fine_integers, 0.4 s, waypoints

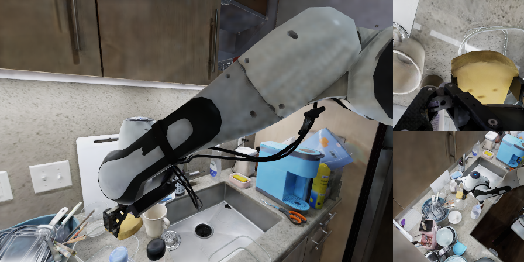R 625 475 148, 16 14 -98, -56 83 3, 68. Camera 165 462 540, 89 -41 -21, -41 -91 3
62499,47488,14799,-8521,28228,1275,6784

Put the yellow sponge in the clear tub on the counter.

62370,51860,11124,-10669,28374,1790,2806
